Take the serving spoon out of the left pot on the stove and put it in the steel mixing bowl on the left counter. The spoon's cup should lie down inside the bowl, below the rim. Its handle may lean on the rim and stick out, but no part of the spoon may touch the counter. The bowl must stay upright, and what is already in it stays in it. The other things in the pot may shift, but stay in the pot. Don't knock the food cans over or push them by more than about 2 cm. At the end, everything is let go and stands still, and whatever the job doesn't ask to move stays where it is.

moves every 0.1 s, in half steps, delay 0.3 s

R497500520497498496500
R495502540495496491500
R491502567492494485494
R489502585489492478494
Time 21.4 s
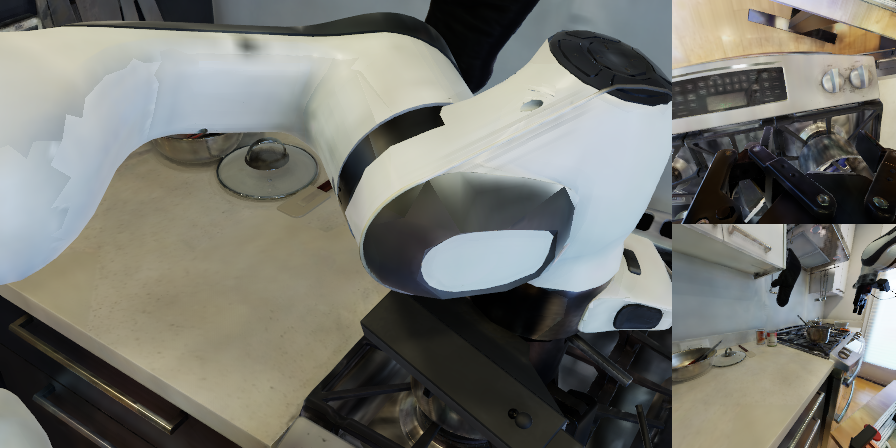C538 R529634350492599512430486570088e418558310

R487502583489492478495
R485500583489492476500
R487498581489494474500
R489498583490494472500
R493498555493496479500
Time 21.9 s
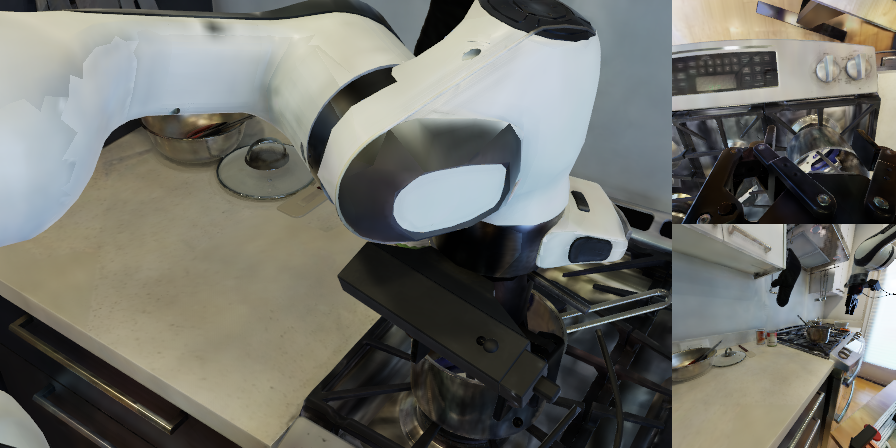C538 R527635364499600506425495566082e418558311

R492500557493494477494
R494498562491494475494
R492498576490492470500
R492498559493496477500
R493498564493494477500
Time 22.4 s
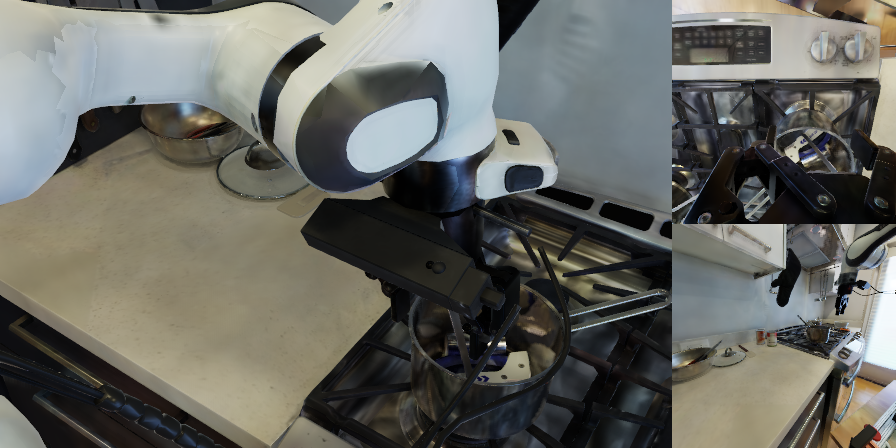C538 R524635379511599501422508562078e417558313

R497500568493494475500
R497500580492494471500
R498502562493496479500
R497504568493494477494
R502500573494494473494
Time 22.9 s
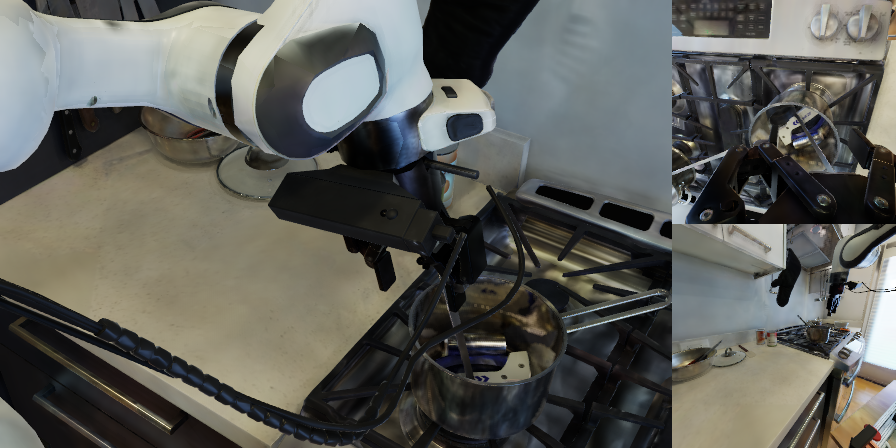C538 R522634392525597497421522558076e416557315

R500498587492492469500
R501498567493494477500
R502498573493494475500
R508494576494494471500
R509494582494494469500
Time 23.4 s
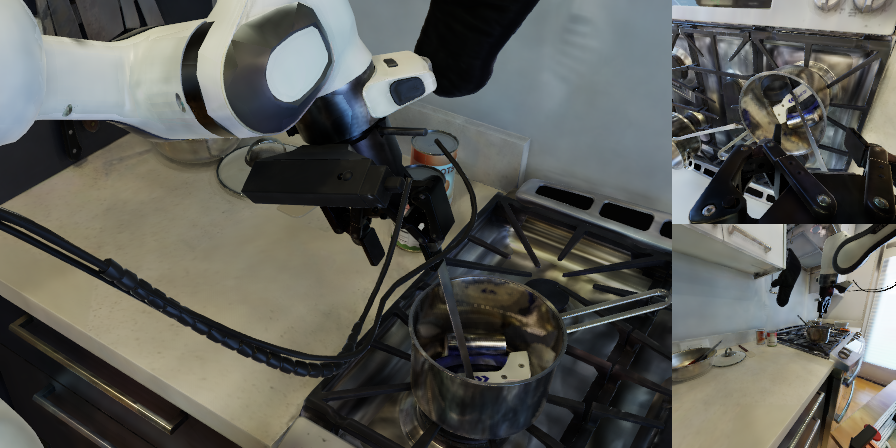C538 R519635406539592494423536552069e416557319

R505498579496494469494
R509498570496494471494
R510496560498494473500
R511496550499496478500
R512494542500496482500
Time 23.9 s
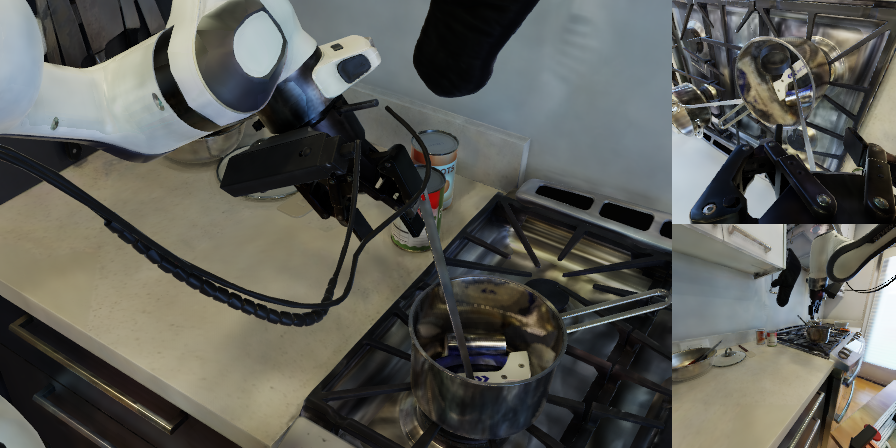C538 R517636418555583492428552546065e417556325

R514492530500498486500
R515492526500498486500
R513494526500498486500
R510496530500498484500
R510498532500496482500
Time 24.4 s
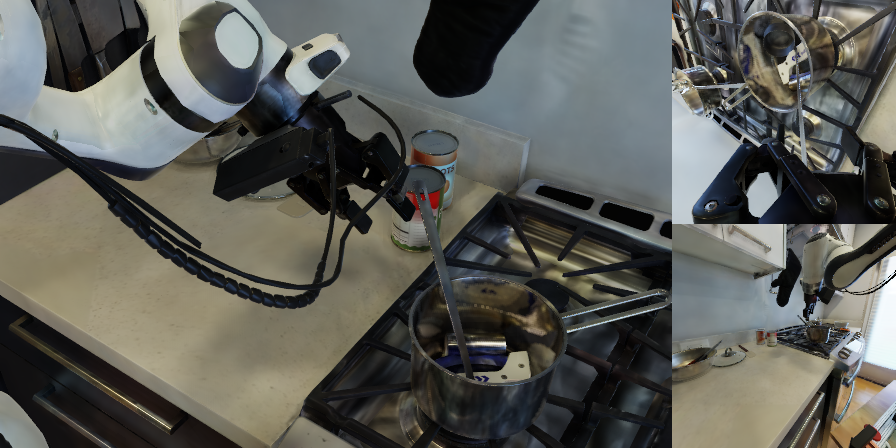C538 R516637425564576492433561543063e418555329

R510498530502496484500
R511496524502498488500
R512496516503500492500
R511494512
R511492512
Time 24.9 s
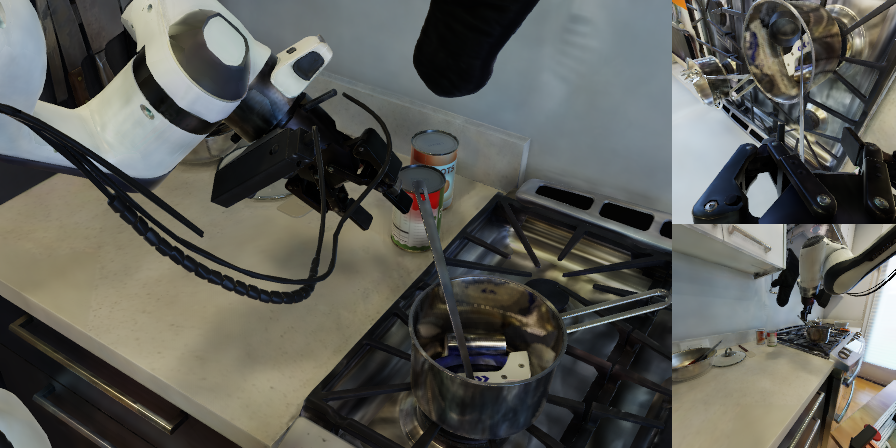C538 R516637428570571493437567541063e418556331

R511492512
R511492512
R509494509
R505496507
R503498504
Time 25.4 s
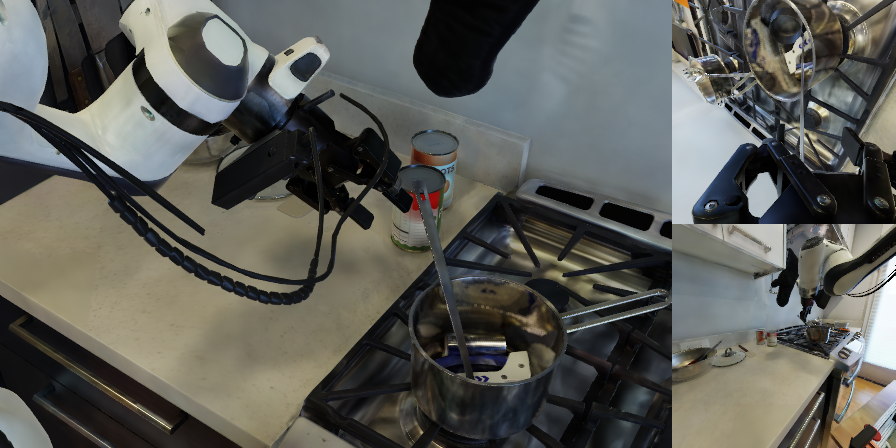C538 R517637429572569493439567541063e418556332

hold
hold
hold
hold
hold
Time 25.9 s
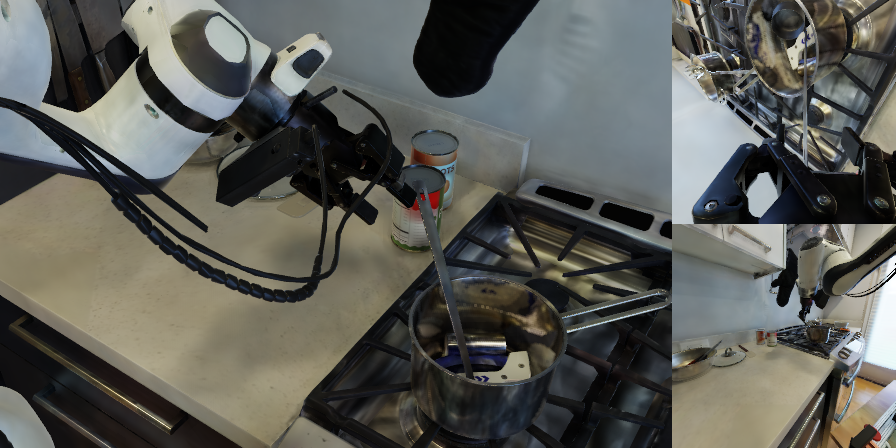C538 R518636430572569494439568542063e418555333

R512512498498502502492
R525524495497504504492
R545542494497508508489
R555552495497508508495
R549548498499508508500
R542546502499506506496
R532538502499504506495
R526532503
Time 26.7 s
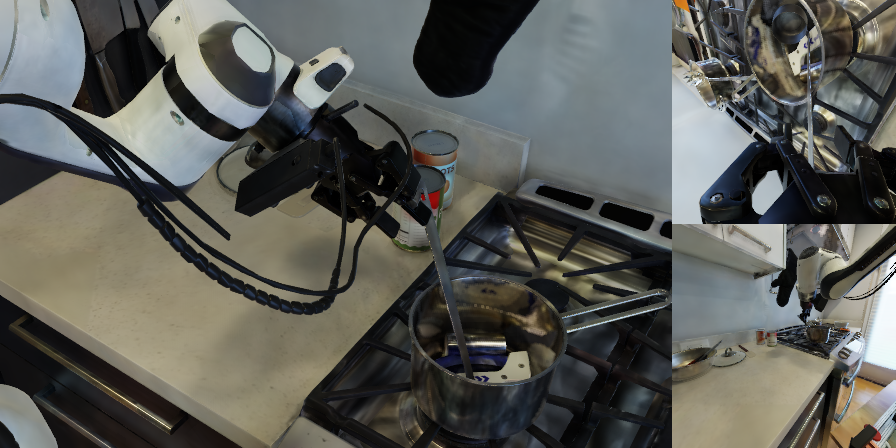C538 R524641428571570490440567543050e423555336

R522526501
R518520500
R514516500500500500495
R512514500500500500495
R512514500
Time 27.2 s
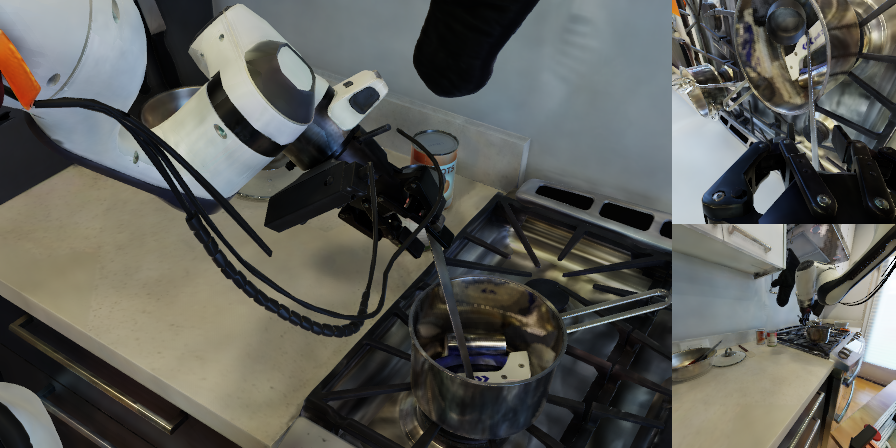C538 R530648428569572488439566544045e431554341

R512514500
R512514500
R508510501500500500460
R504506501500500500460
R500504500500500500464
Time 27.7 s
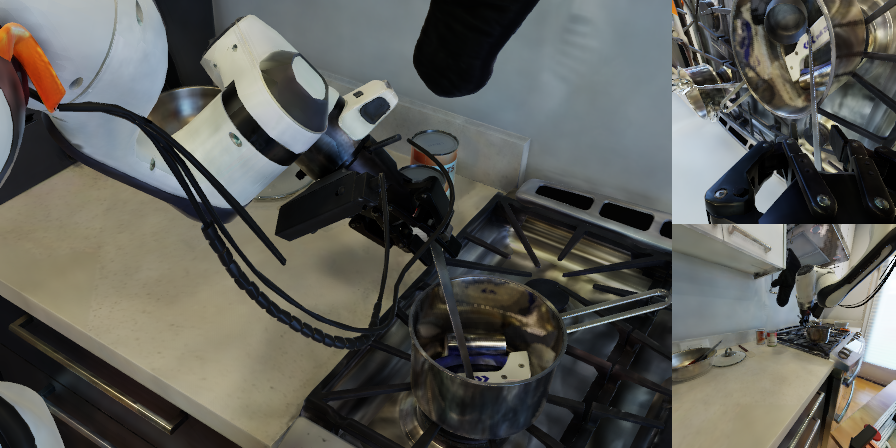C538 R533651427569572488439566544040e433554342

R500502500500500500474
R500500500500500500483
R500500500500500500493
hold
hold
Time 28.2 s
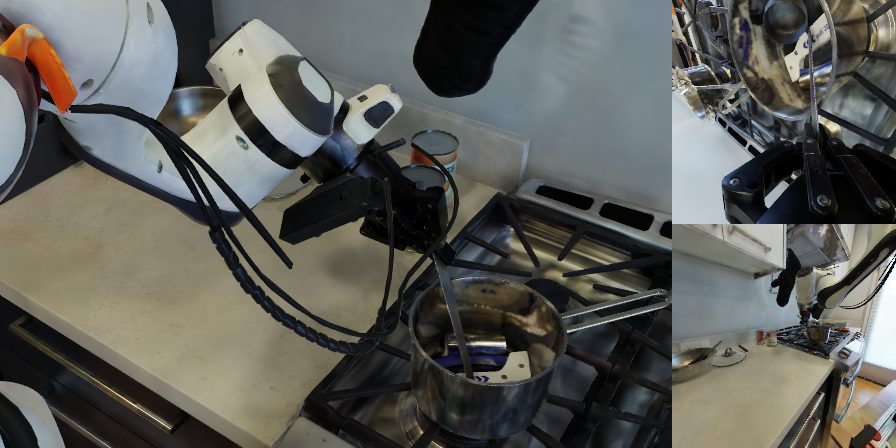C538 R534652428568572488439566544005e435554343

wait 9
R498478500
R496454499
R488414498500492500497
R476378495498486502497
R457352488498474500497
R438338484498464500497
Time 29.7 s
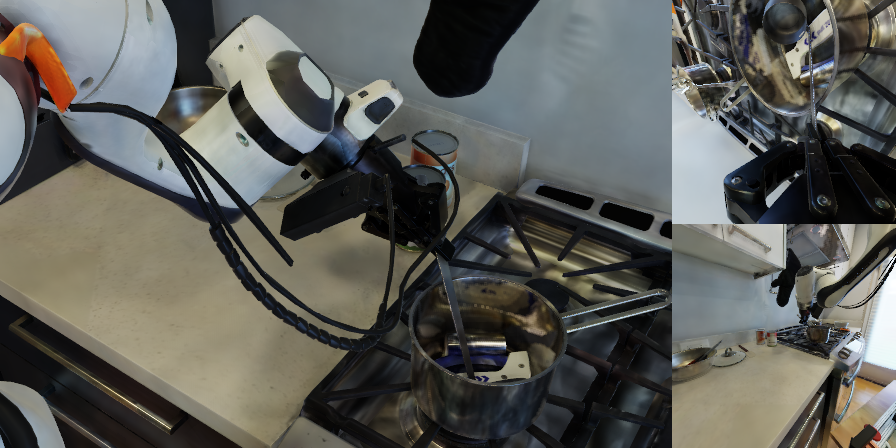C538 R534650429569572489439565544003e433554342

R426360478498458500497
R423388473500456500497
R440438470500468500497
R459476472500480502497
R477500477499490504497
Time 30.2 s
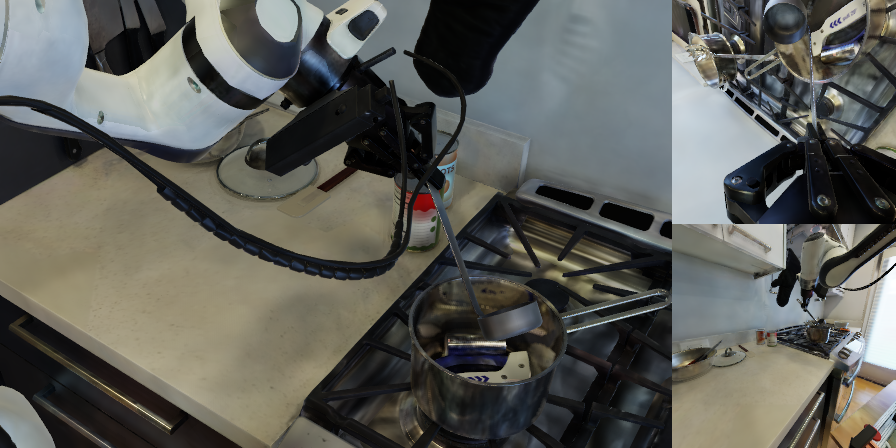C538 R529627431569572499433566534003e422555333

R486510484499492506497
R489510488501494506497
R489506490501494506497
R491502491
R491498493
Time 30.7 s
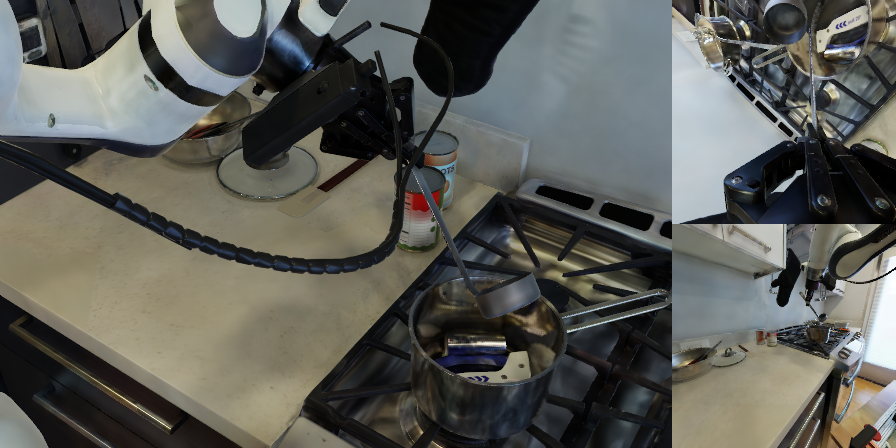C538 R523619428570571507430567525003e414557324

R493498495
R496498497
hold
hold
hold
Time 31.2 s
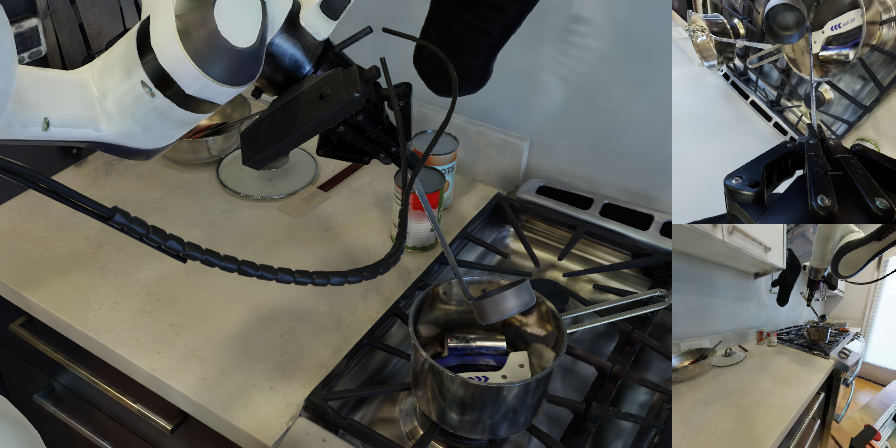C538 R522619427568572509428565524003e414557322

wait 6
R488502515498492502497
R474502529496482503497
R453502546491468505497
R435502560489460507497
R449500546491468505497
